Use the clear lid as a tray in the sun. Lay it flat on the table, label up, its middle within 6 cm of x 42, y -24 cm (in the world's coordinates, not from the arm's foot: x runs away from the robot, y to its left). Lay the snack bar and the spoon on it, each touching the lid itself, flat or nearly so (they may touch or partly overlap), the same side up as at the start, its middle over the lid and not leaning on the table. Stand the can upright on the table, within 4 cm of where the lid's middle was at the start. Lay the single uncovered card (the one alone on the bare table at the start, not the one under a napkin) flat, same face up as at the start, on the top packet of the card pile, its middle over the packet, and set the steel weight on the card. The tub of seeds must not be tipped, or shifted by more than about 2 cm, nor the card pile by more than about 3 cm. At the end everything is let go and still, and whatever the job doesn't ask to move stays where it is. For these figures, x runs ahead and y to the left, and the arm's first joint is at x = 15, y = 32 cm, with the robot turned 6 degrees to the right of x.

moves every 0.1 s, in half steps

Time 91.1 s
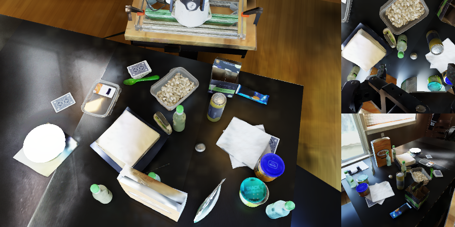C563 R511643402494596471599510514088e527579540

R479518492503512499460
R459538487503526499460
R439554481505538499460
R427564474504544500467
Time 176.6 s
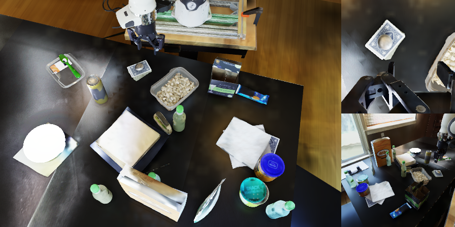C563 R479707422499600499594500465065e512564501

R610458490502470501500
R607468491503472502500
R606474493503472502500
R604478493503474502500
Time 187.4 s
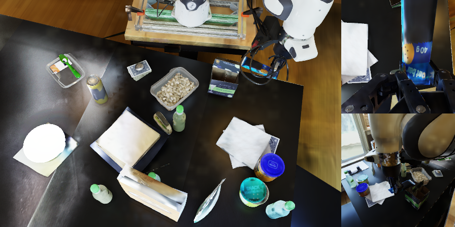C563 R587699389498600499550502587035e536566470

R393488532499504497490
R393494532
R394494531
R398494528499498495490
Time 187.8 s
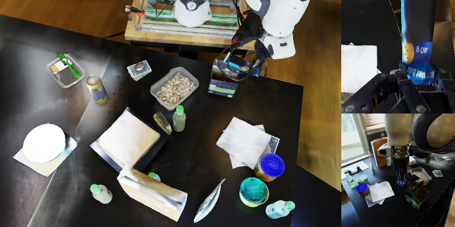C563 R574699392497600501553501585035e530564474

R399494527497498494490
R401494528497498494490
R402494526494498494490
R403494524494496494490
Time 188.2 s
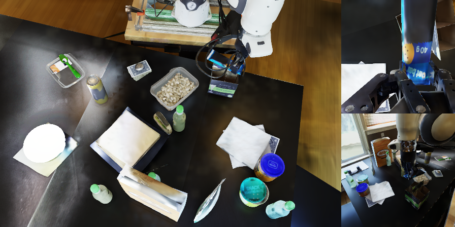C563 R556698394497600502555500583035e523563480

R404494525494496494490
R405494523495496493490
R405496523493498492490
R408496523492498493490
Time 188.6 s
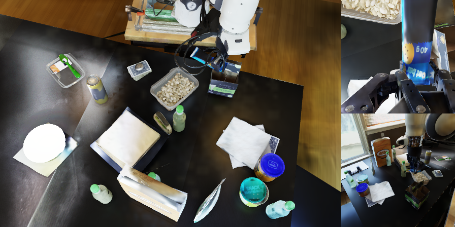C563 R541698396497600502557500582035e518563485

R408496523494498494490
R411496522492496493490
R431496520492496493490
R429498519494496494490
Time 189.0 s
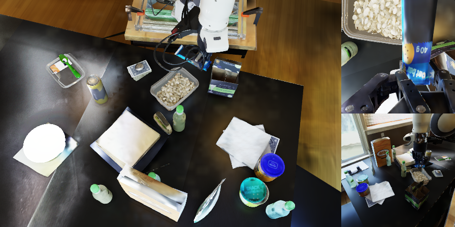C563 R528698398497600502559500581035e514563489

R427498518494496494490
R417498519494496494490
R432498518494496494490
R430498517494496494490
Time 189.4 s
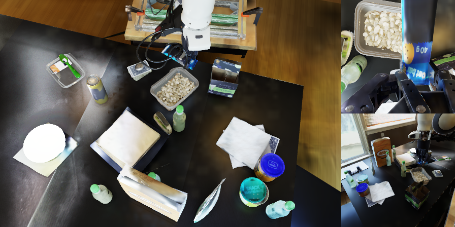C563 R515698399497600502560500580035e512563493

R429498519494496494490
R419498520494496494490
R434498517494496494490
R432498518494496494490
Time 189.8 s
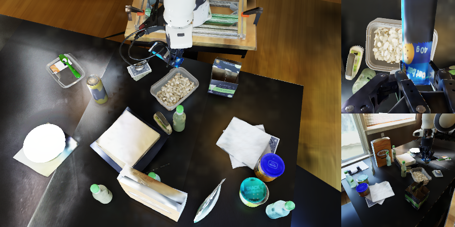C563 R503698401498600502562500579035e510563495

R428498516495496497490
R419498515495496497490
R431496511495496497490
R427494506493496496490
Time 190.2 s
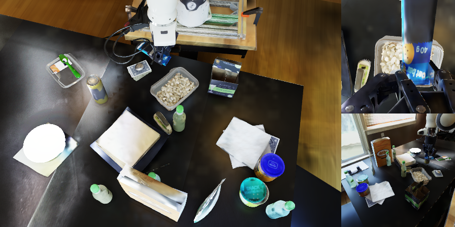C563 R492698404498600502563500578035e509564496

R421494505495496497490
R411496506495496497490
R424498504496496500490
R421500505
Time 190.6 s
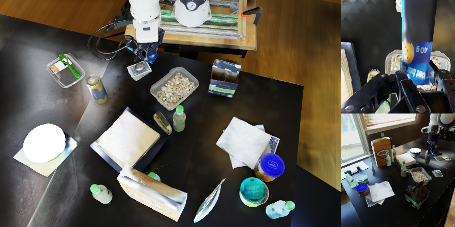C563 R479697406500600500564500576035e508564497

R417500503497496501490
R407502504
R420502502497496501490
R417502503498498499490
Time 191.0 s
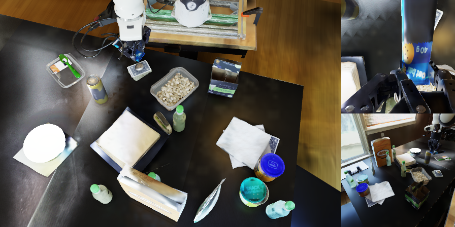C563 R468697407499600501565500576035e507564495

R416502502
R409504500497498498490
R424504500
R422504499497498498490
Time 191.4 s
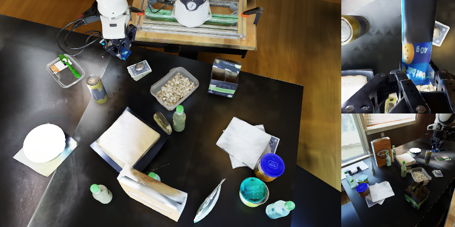C563 R456697409499600501566500575035e506564491

R419504497495500497490
R410504496
R422504494
R419504492497498501490
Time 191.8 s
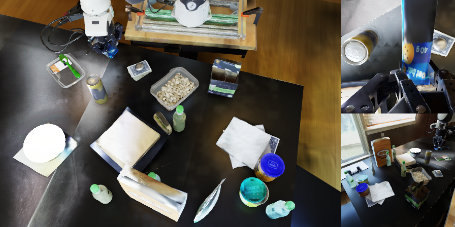C563 R442697412500600501568499573035e506564484

R416504493
R406504494497498501490
R420504495
R416506497499498502490
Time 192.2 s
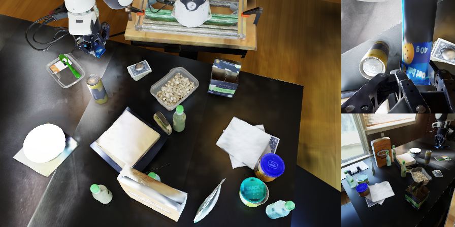C563 R431697412500600500569500572035e507566474

R411506501
R400506504499498502490
R395510506500500500490
R396516504e467542414
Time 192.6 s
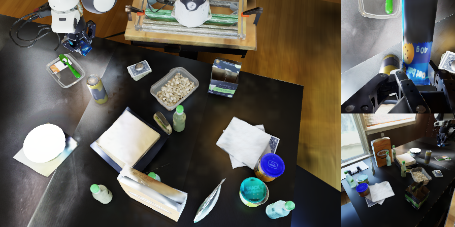C563 R417697414499600500571501571035e506569463

R398522501498498499490e458546417
R399534499498498499490
R402542498497500498490
R404548495
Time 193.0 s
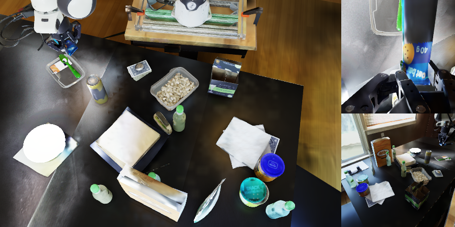C563 R403700416499600501572500569035e500575453

R409562493
R414572492497498498490
R421580493497500498490
R431590492
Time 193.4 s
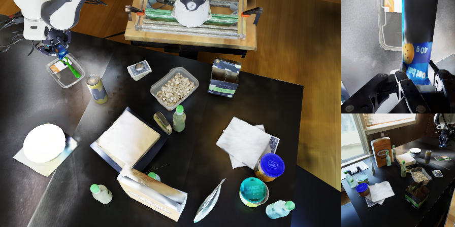C563 R392708418499600502574499568035e492584444

R441596491494500499490
R446600489494500499490
R456604488493500500490
R461606487492500502490e439566481
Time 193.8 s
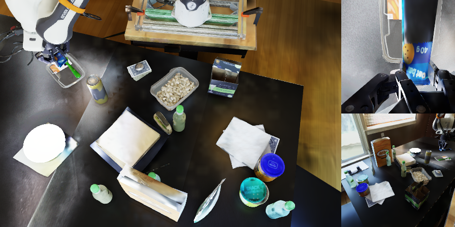C563 R387722418502600503575497566035e485593438

R466604487493500505490e443562487
R470576487491498504490
R475568488491500504490
R478558487490500506490
